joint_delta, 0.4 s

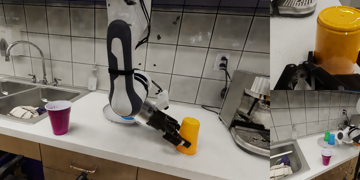R joints -26 39 2 -122 -105 120 -23, 451 -406 170, -1 -91 -41, -100 1 0, 76. Camera -15 -265 476, 94 16 -29, 20 -98 9

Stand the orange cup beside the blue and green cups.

R497428500464512513463499
